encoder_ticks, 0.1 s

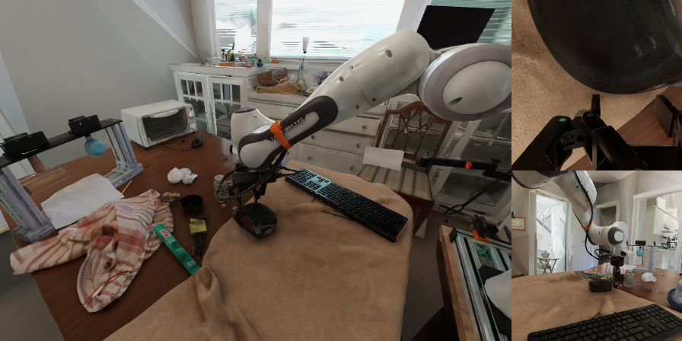R joints 3 54 0 -76 -1 129 48, 734 42 34, -2 1 -100, 71 70 -1, 56. Camera 396 524 544, 45 -72 -53, -85 -53 0
2078,2661,2051,1183,2042,3514,2597,56

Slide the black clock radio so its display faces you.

2085,2664,2051,1185,2032,3526,2594,56
